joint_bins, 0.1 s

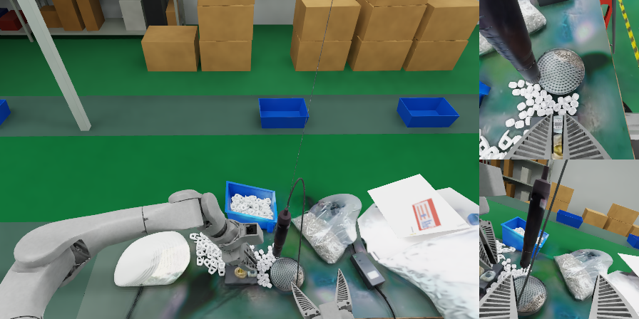R joints -156 6 5 -167 -20 -23 17, 357 -255 176, 92 1 -39, 13 -95 28, 119. L joints 5 31 88 -105 -49 59 -35, 450 -92 76, -1 -42 -91, -100 2 0, 13. Camera 33 -32 984, 70 -2 -72, -2 -100 1

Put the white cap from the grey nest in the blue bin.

128 128 128 128 128 128 128 253 129 129 126 129 127 128 129 16
